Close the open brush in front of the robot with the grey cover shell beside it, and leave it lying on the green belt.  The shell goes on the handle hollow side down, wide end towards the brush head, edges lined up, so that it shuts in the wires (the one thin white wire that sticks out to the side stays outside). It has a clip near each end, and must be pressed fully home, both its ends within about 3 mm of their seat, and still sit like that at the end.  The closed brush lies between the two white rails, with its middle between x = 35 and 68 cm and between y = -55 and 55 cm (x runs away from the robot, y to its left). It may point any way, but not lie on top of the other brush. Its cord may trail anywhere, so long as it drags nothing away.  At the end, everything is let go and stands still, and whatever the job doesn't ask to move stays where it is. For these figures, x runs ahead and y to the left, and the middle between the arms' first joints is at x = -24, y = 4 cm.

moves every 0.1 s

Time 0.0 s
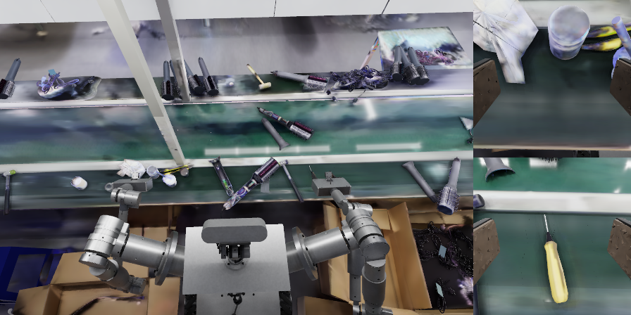C562 R605789382498563577600499504078e609764235 L382789376496583556600502503078e380781263

L505501503500501499500e500501503
R496499500 L519502511500502496500e498503512
R496499501 L540505519499504492500e497505523
R498500501 L560506526499506489500e496506535
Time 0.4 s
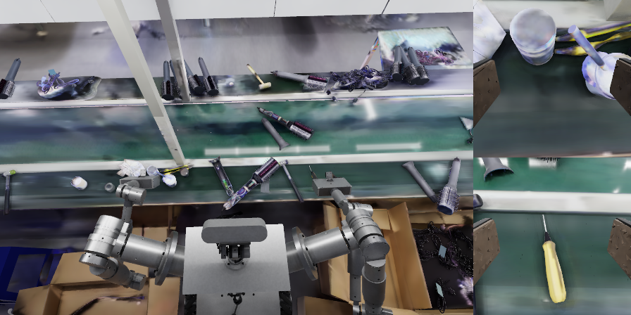C562 R605790382498564577600499504078e609764235 L395792381506584554600493499078e379782269

R498500500 L576506528497508487500e496506545
R497500500 L588506526495509487500e496504556
L593505521493509488500e497501563
L594506514490509490500e500496570
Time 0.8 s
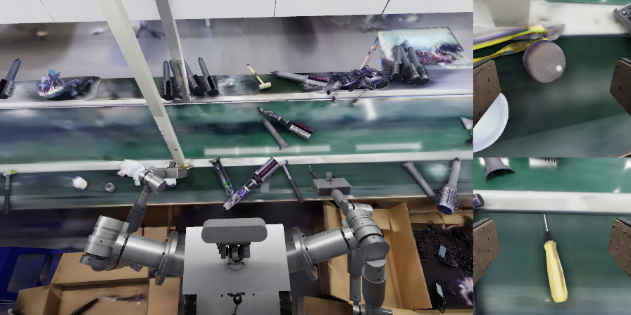C562 R605790382497564577600499504078e609764235 L432796390529586542596474489078e377782292

L589506508487508493500e503490575
L583507503486506496500e506482579
L570506501486503500500e508475578
L554506502486500504500e511468575
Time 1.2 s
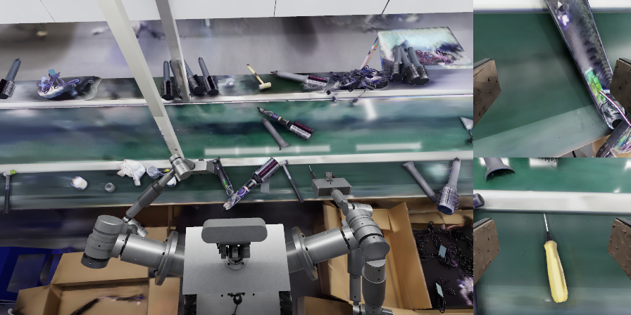C562 R605790382497564577600499504078e609764235 L465802390534592518594467490078e379774324

L540505505486496508500e514461573
L526502510488492510500e516456567
L515497517491488511500e516452560
L507493522493486512500e516450553
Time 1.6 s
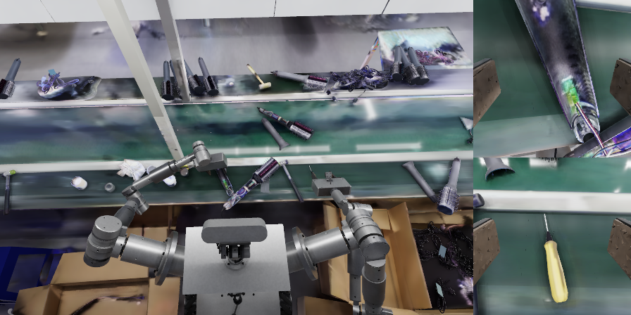C562 R604790382497564577600499504078e609764235 L474804394517598503598482510078e384757350

L503487524495485511500e517451544
L498484526497484510500e515454536
L497482525498484508500e513459528
L497482523499486506500e510466521
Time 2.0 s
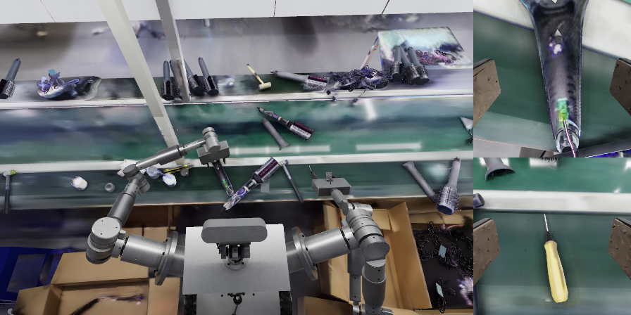C562 R604790382497564577600499504078e609764235 L472799404501600499593499537078e390738365

L498484518500490504500e507474514
L500489511501495501500e503485508
L502494505e501495503
L502497502
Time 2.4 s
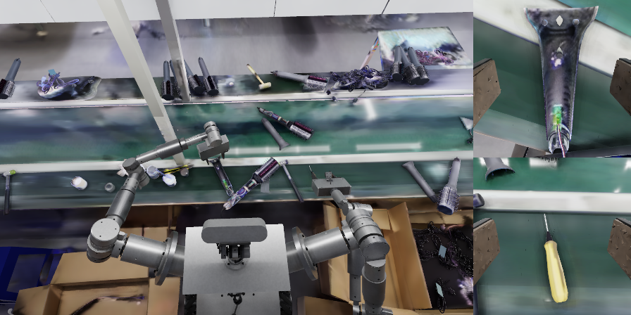C562 R604790382497564577600499504078e609764235 L471796406499600499591501541078e391733368

L502498501
L503498501
L503498501
L502498501
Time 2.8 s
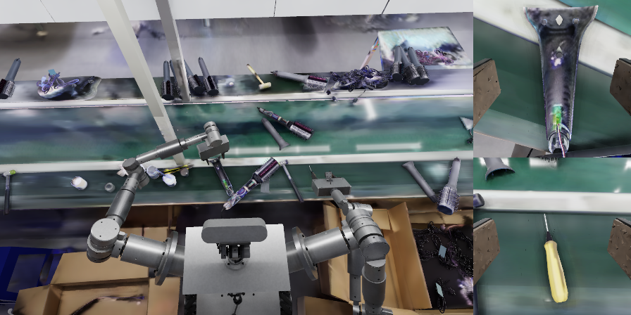C562 R604790382497564577600499504078e609764235 L471796406499600499591501541078e391733368

hold
hold
hold
hold
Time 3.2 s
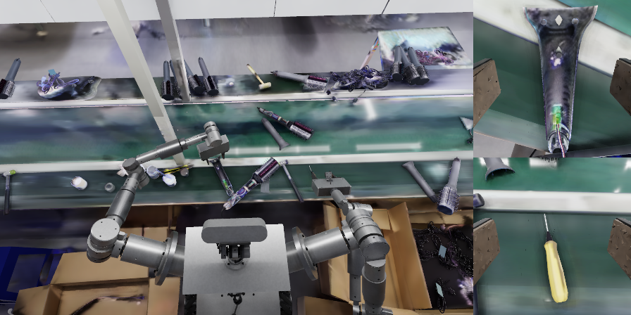C562 R604790382497564577600499504078e609764235 L471796406500600499591501541078e391733368

hold
hold
hold
hold
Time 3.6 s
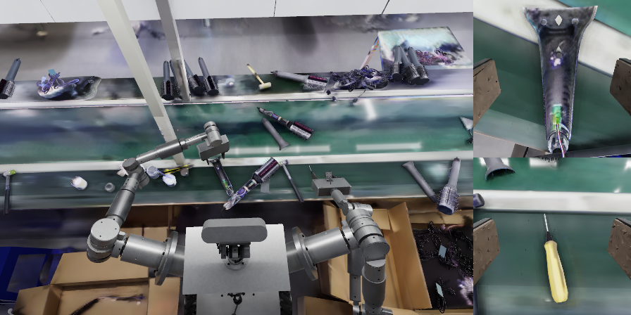C562 R604790382497564577600499504078e609764235 L471796406500600499591501541078e391733368

hold
hold
hold
hold
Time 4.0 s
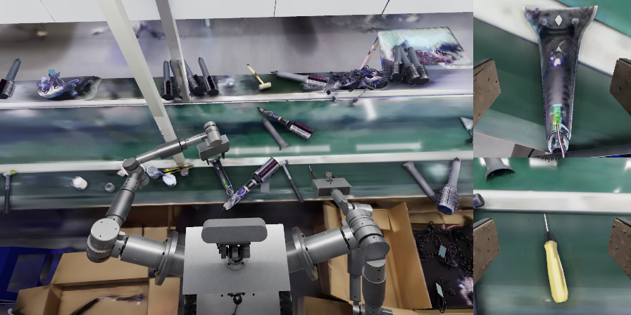C562 R604790382497564577600499504078e609764235 L471796406500600499591501541078e391733368

hold
hold
hold
hold
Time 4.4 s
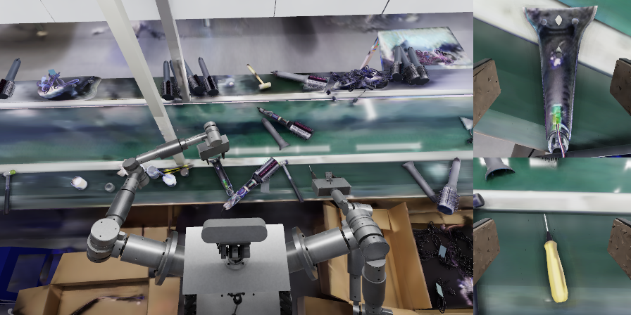C562 R604790382497564577600499504078e609764235 L471796406500600499591501541078e391733368

hold
hold
hold
hold
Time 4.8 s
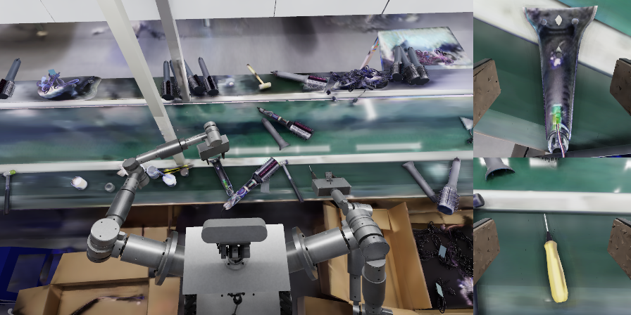C562 R604790382497564577600499504078e609764235 L471796406500600499591501541078e391733368

hold
hold
hold
hold
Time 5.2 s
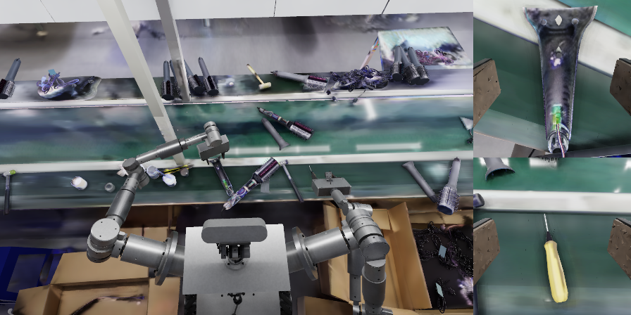C562 R604790382497564577600499504078e609764235 L471796406500600499591501541078e391733368

hold
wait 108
L501506499500500501495
L503512498501499501495
L504514497501499500492
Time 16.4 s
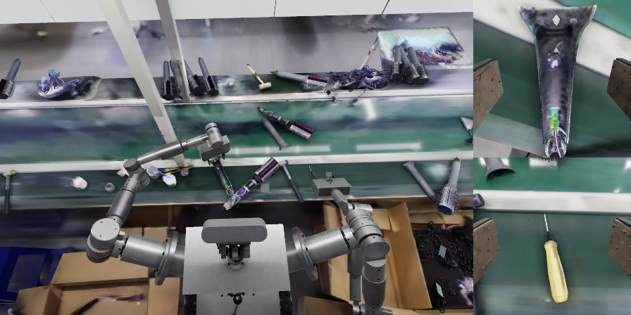C562 R604790382497564577600499504078e609764235 L472799406499600500591500542072e392734367

L502509497501500500492
L502509497
L503512498501500501500
L503514497
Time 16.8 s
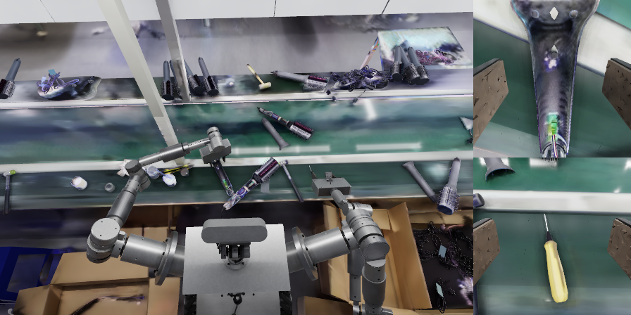C562 R604790382497564577600499504078e609764235 L473803405499600502591500541067e392736366

L502509498
L502509498501499500500
L504512497
L504514496501500501500
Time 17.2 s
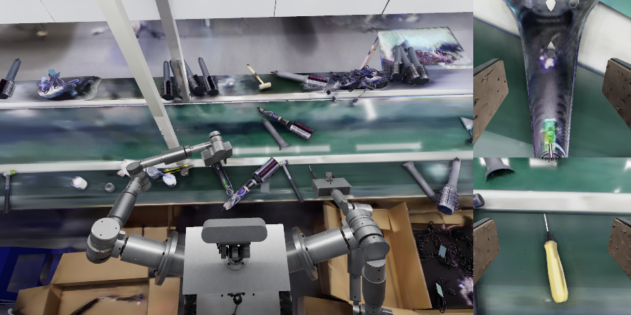C562 R604790382497564577600499504078e609764235 L474808404498600503591500542067e393738365

L502509498
L501509499
L500511500
L500511500
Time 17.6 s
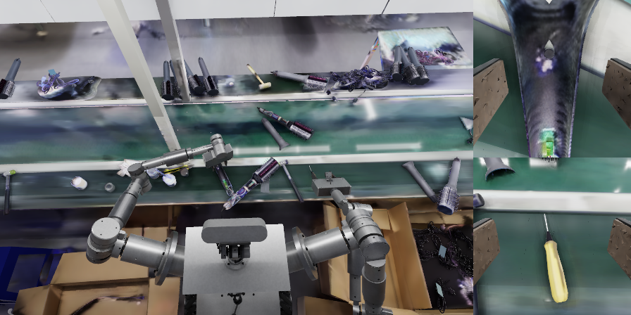C562 R604790382497564577600499504078e609764235 L475812404498600504591501542067e394739364

L500509501
L499507500
L499506500
L500503500500500500495
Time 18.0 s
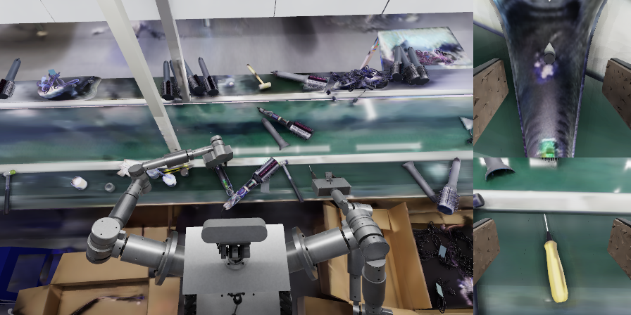C562 R604790382497564577600499504078e609764235 L475814404498600504591501542065e394740364

L500501500500500500495
L500500500500500500492
L500500500500500500492
L500500500500500500492
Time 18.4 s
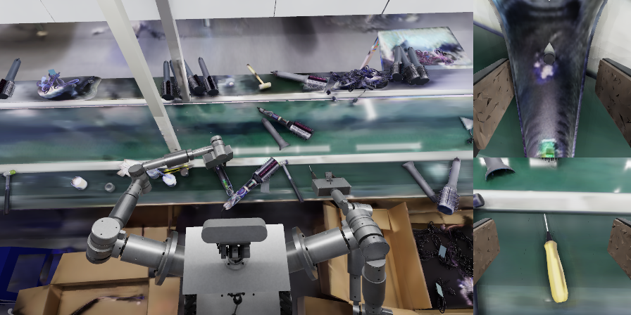C562 R604790382497564577600499504078e609764235 L475815404498600504591501542055e394741364

L500500500500500500492
L500500500500500500492
L500500500500500500492
L500500500500500500492
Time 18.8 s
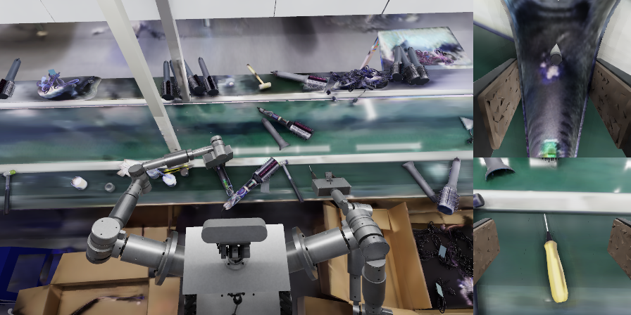C562 R604790382497564577600499504078e609764235 L475815404498600504591501542045e394741364

L500500500500500500492
L500500500500500500495
L500500500500500500495
L498498505501500500506
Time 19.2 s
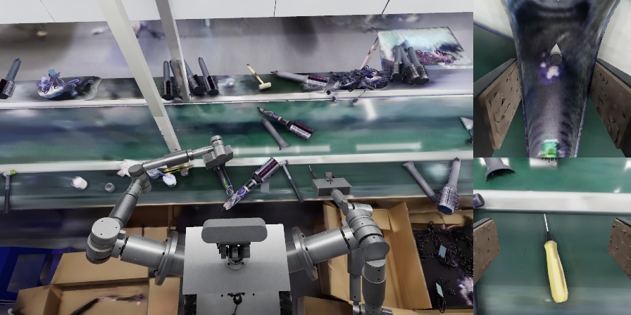C562 R604790382497564577600499504078e609764235 L475815404498600504591501542044e394740364

L496497511502500501500
L495496513
L494495513502500501500
L494496513503500501500
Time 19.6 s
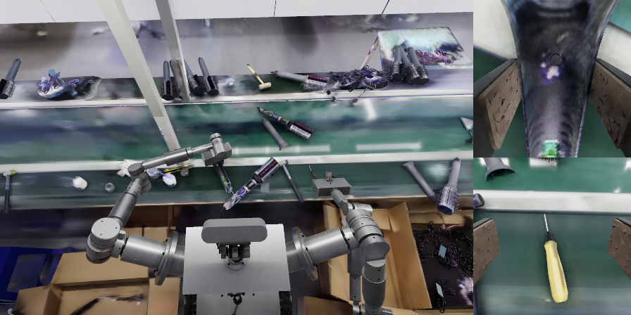C562 R604790382497564577600499504078e609764235 L472813410496600507591501542044e394739365

L497498507
L496498507
L495497511501500501500
L495497513502499501500
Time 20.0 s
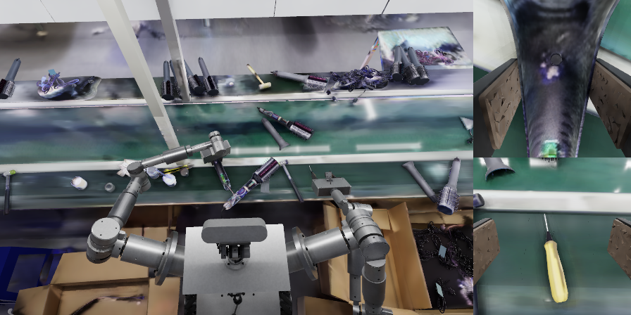C562 R604790382497564577600499504078e609764235 L470812413495600508591501542044e393738365

L495497513
L494497513502500500500
L496498509
L497493507
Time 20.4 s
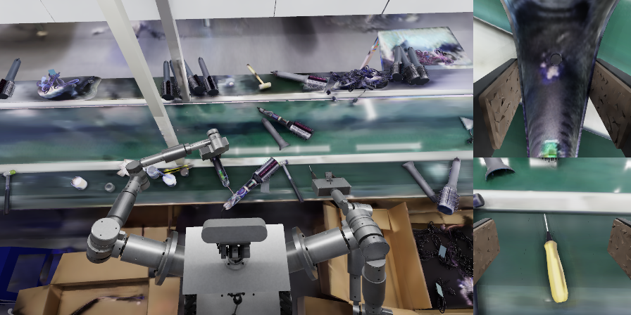C562 R604790382497564577600499504078e609764235 L468811417495599511591500542044e392737366

L497487507
L502484500501502493500
L507484492502504486500
L506486489502504483500
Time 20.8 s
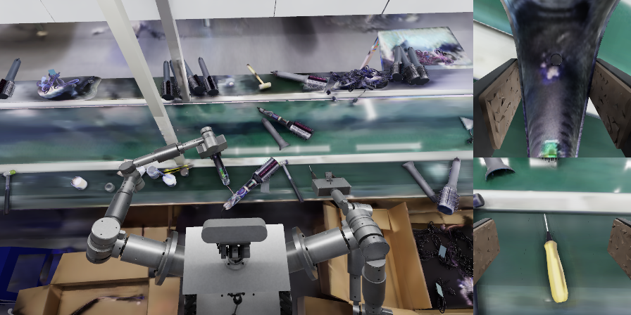C562 R604790382497564577600499504078e609764235 L471804416509599513591487538044e384737364

L507487489502504482500
L506487489502504483500
L506486488502504483500
L507486488503504483500
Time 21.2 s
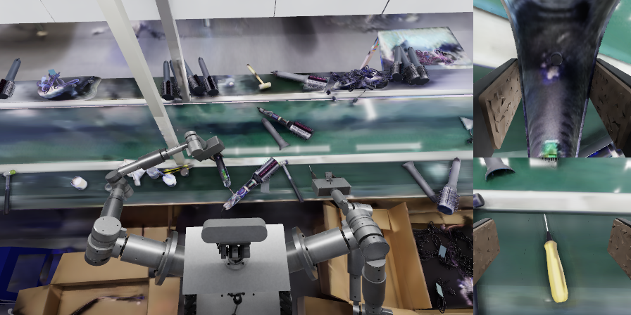C562 R604790382497564577600499504078e609764235 L475798412535592516587462531044e370743357

L507487488502504483500
L507487488502504483500
L506486489502504483500
L506486488502504483500
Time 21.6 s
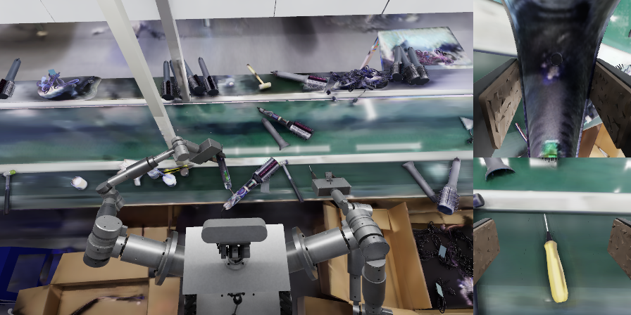C562 R604790382497564577600499504078e609764235 L479792407558580516576440523044e360750347

L507486488502504482500
L507486488502504482500
L507486488502504483500
L507486488501504483500
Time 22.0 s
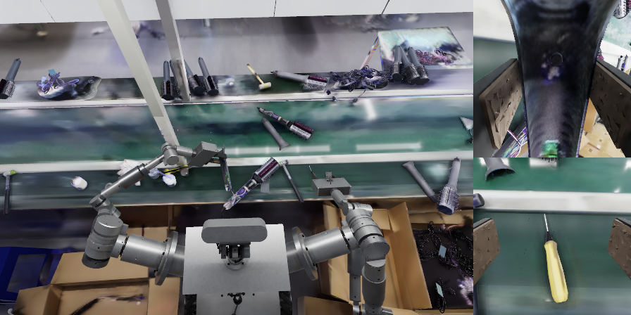C562 R604790382497564577600499504078e609764235 L482785402578561514559421515044e354756335

L508486487501504483500
L508485487502504482500
L508485488502504482500
L507486488501504483500
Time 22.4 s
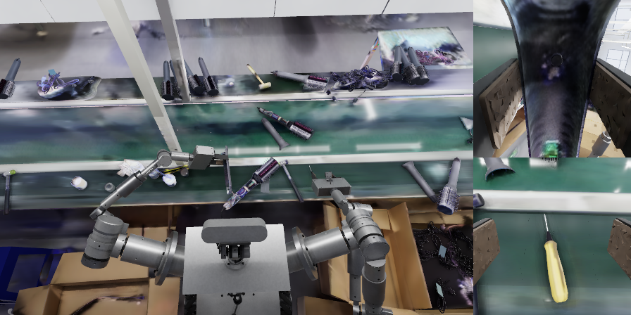C562 R604790382497564577600499504078e609764235 L486779397592538510538408507044e354764324

L508485488501504483500
L508485488501504482500
L508484488501504482500
L508484488501504482500
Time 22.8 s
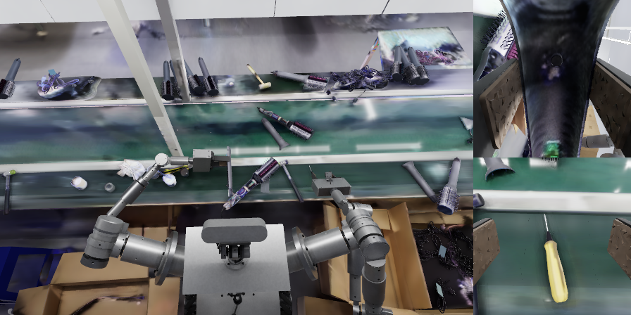C562 R604790382497564577600499504078e609764235 L490772392599513505513401501044e361772316

L508484488501505482500
L505491493500503490500
L502496498
hold
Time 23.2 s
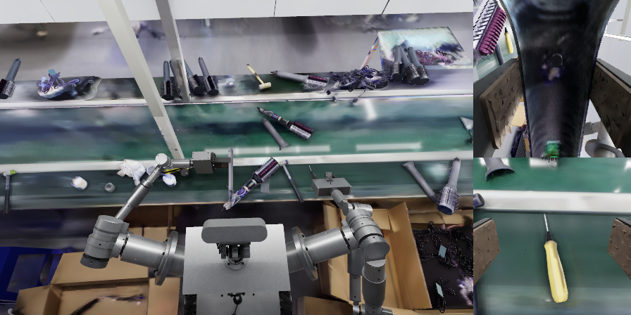C562 R604790382497564577600499504078e609764235 L492769389600501501501400501044e367776312

hold
hold
hold
hold
hold
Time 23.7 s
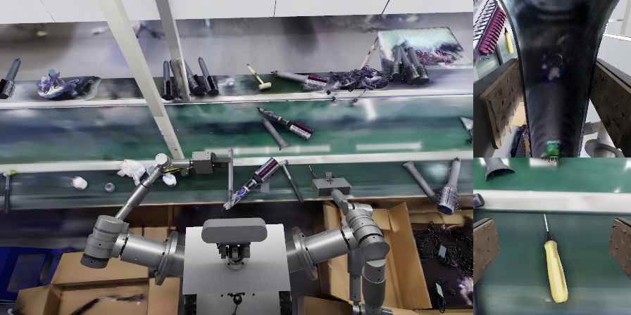C562 R604790382497564577600499504078e609764235 L492769389600501501501400501044e367776312

hold
hold
R496501501500499501500e501501501
R484504504500498506500e503504505
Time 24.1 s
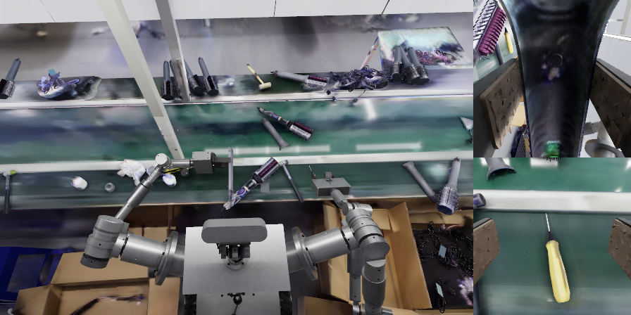C562 R603790382495564577600501505078e610765235 L492769389600501501501400501044e367776312

R468507508499496512500e505508511
R452509511498493517500e507513518
R438508512497490521500e509515523
R428505511496489524500e510516527
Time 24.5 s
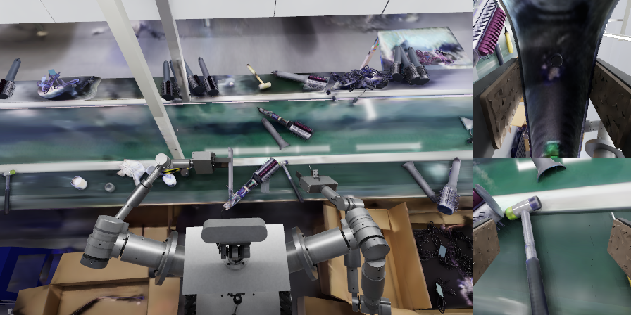C562 R580794386470562572595529515078e612770243 L492769389600501501501400501044e367776312

R420501509495487527500e511517531
R416496505494485529500e511518535
R415490500492484530500e510517539
R417484495490484529500e510516543
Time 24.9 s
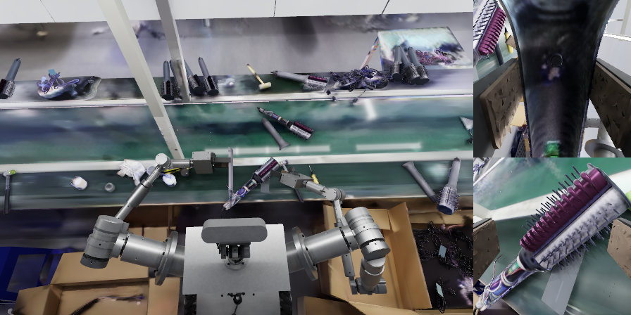C562 R545792386431548555569567527078e616777258 L492769389600501501501400501044e367776312

R423479492488483527500e509515546
R430477489487482526500e508513548
R440475488487483523500e507510546
R451474489487485521500e506507545
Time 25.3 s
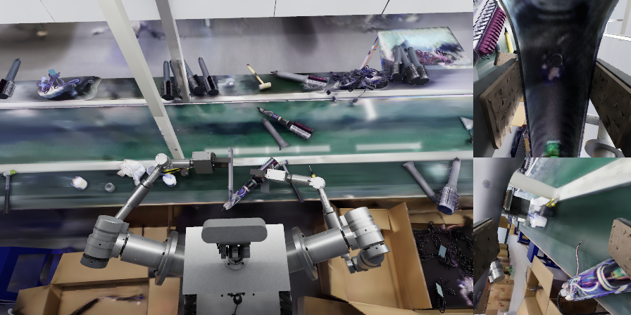C562 R517782381407526527532592523078e619782277 L492769389600501501501400501044e367776312

R459474491487486519500e505505544
R467476493487486516500e503503542
R475477496488488513500e502501539
R482480498490490510500e502499532
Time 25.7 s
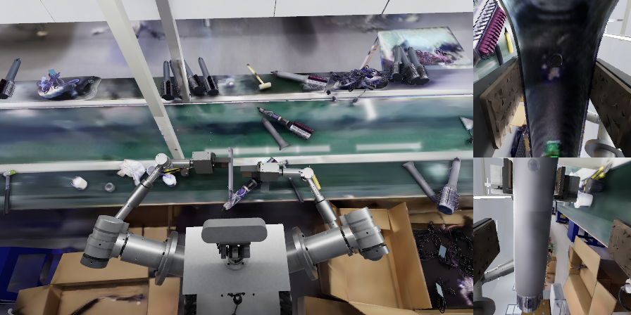C562 R504772378400507506508599508078e620783293 L492769389600501501501400501044e367776312

R487484500492492508500e501499526
R491489501494495506500e501499519
R495493501496497503500e501499510
R498497500e500500504
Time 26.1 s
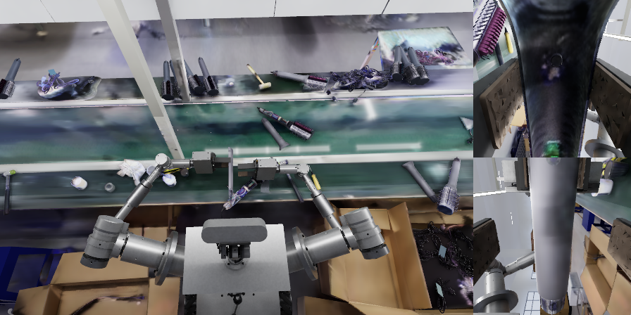C562 R501768378400500499500600500078e620782301 L492769389600501501501400501044e367776312

hold
hold
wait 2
R495500498500500500494 L500501500500500500504
R489500496500500500494
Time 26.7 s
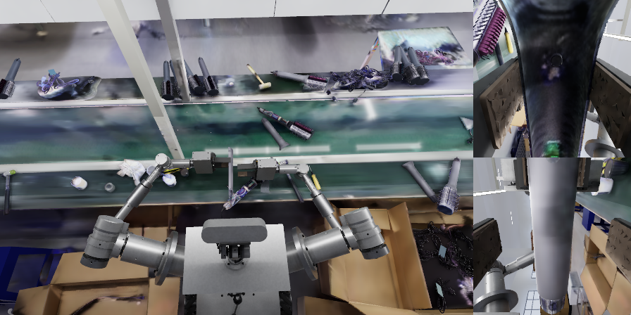C562 R500769378400501498501600500074e620782301 L492769389600501501501400501044e367776312

R487501496500500500492
R492501498500500501493
R492501497
R488501496
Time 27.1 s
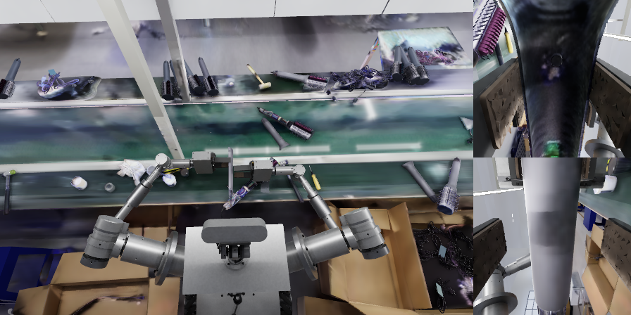C562 R495769376400500498500600500068e617783301 L492769389600501501501400501044e367776312

R486501495
R492500497
R495500499
R494500500
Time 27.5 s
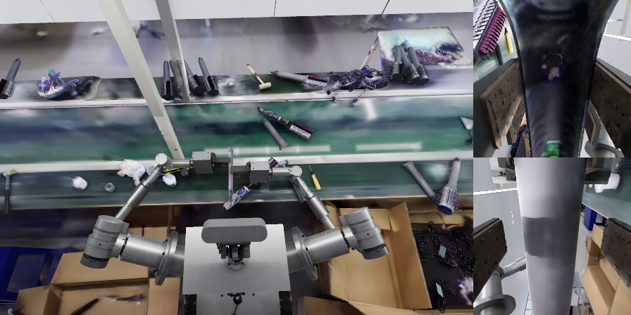C562 R492769375400500498500600500068e615784300 L492769389600501501501400501044e367776312

R494500500
R496500500
R498500500500500500494
R500500500500500500494
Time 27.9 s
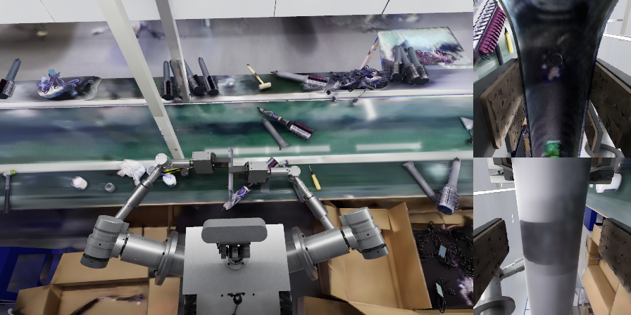C562 R490769375400500498500600500064e615784301 L492769389600501501501400501044e367776312

R500500500500500500488
R500500500500500500488
R500500500500500500488
R500500500500500500488
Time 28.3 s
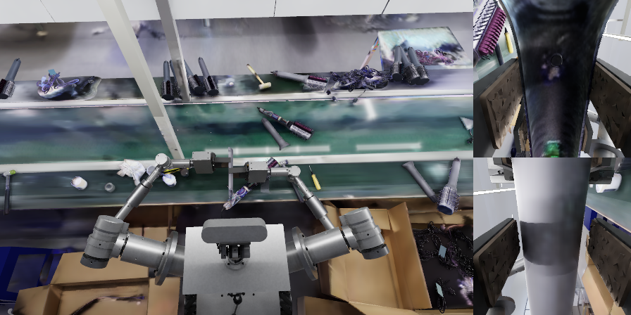C562 R490769375400500498500600500046e615784301 L492769389600501501501400501044e367776312

R500500500500500500488
R500500500500500500488
R500500500500500500488
R500500500500500500494
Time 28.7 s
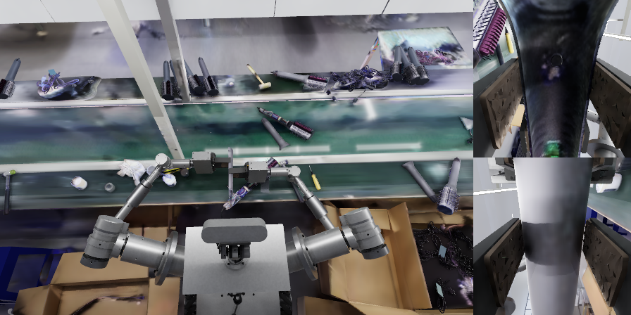C562 R490769375400500498500600500041e614784301 L492769389600501501501400500044e367776312

R500500500500500500494
R500500500500500500494 L500499500500500500515
R500500500500500500504 L500499500500500500515
L500500500500500500506
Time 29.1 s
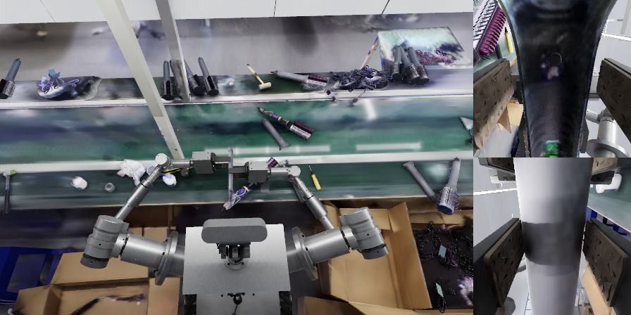C562 R490769375400500498500600500041e615784301 L492769389600501501501400501059e367776312

hold
hold
hold
R502505499497503493500 L496503499500500502515
R504510498494507486500 L492506498500501504515
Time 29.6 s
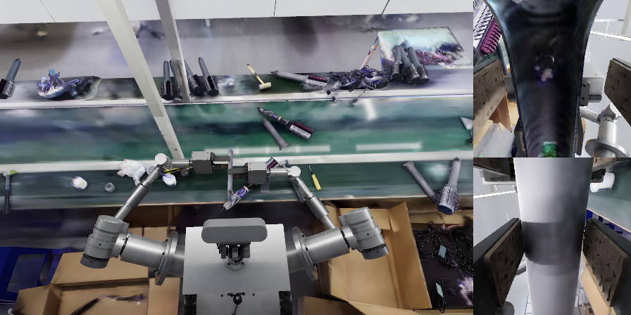C562 R490770375400507501507600496041e617783301 L490769389600502501502400501072e366775312

R505512497495508484500 L490507498501501505500
R505512496495507484500 L491507498501501505500
R505512496495507485500 L491508498500501505500
R505511497496508485500 L491508498500502505500
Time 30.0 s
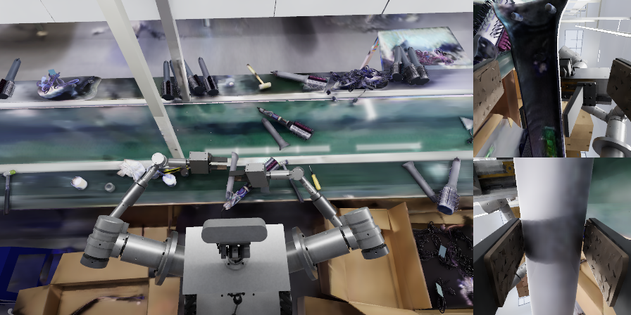C562 R492775373405530511528595484041e625781304 L486772388600509500509400500074e361773313

R505512497496508484500 L491508497500502505500
R505511497495507484500 L491508497500501505500
R505511497495507484500 L492508498501501505500
R505510497495508485500 L492509498501501506500
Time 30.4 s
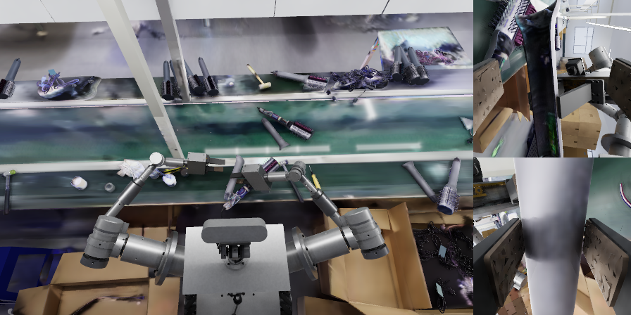C562 R495781372417553518547584472041e624780310 L483775387599517498517401500074e357771314

R505510498495508485500 L492509498500501506500
R504510497495507484500 L492508498500501505500
R504509497495507484500 L493509497501501505500
R504509496495507485500 L493509497501502505500
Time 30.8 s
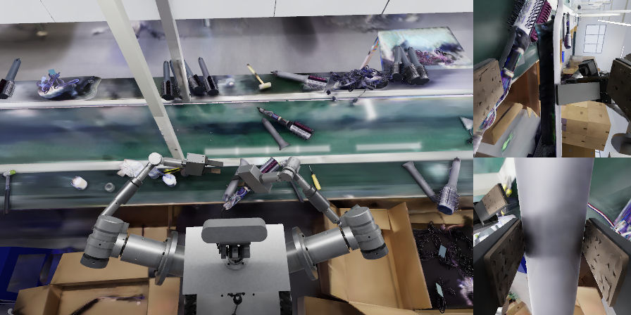C562 R497786371434572522561568459041e615780319 L480779386597524496524403499074e354769315

R504509496495507485500 L493509498500502505500
R504509496494507485500 L493509498500501505500
R503509497494507485500 L493510498501501505500
R503508497495507486500 L493509498501501505500
